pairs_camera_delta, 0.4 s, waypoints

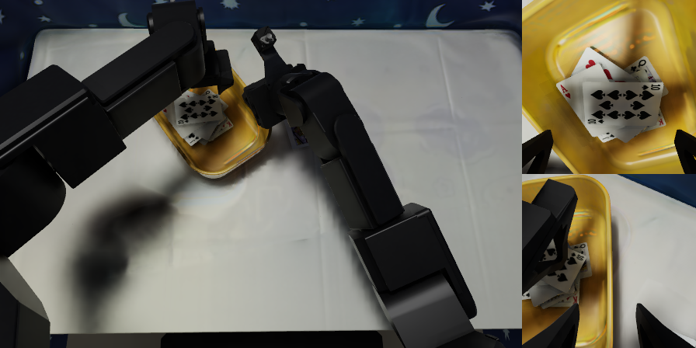R -4 -140 722, -46 -23 86, 81 -50 30, 45. L -124 -143 732, -6 36 93, 98 -16 12, 99. Camera 734, 0 -32 -95

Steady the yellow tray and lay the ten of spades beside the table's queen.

R: position x=+2 y=-1 z=+2 rotation rx=+0.0 ry=+0.2 rz=+0.3 grip=-1 | L: position x=+4 y=-1 z=-2 rotation rx=+0.0 ry=+0.4 rz=+0.5 grip=-1
